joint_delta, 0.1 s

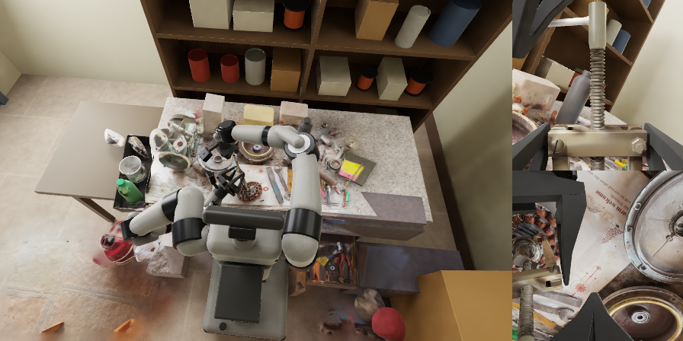R joints -93 -1 -89 -80 18 29 -71, 396 114 186, -7 -9 -99, 78 61 -11, 0. L joints 2 62 -58 -114 55 -57 -20, 349 67 147, 69 -62 36, -72 -54 44, 64. Camera -199 -32 1178, 48 2 -88, 7 -100 2

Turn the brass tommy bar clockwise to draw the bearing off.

R502497504503501497501500 L501502496499492502503459
